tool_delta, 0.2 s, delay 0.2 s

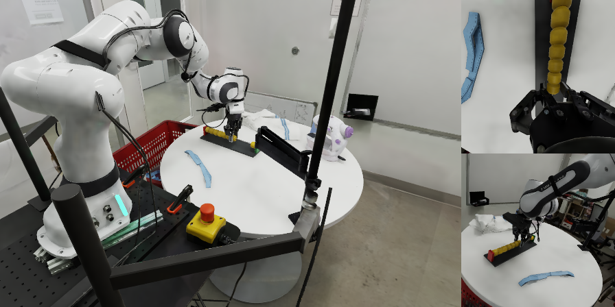R 16 644 1148, 0 100 1, 56 -1 83, 40. Camera 687, 0 54 84, 100 0 0

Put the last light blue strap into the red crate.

R502475434500499509504
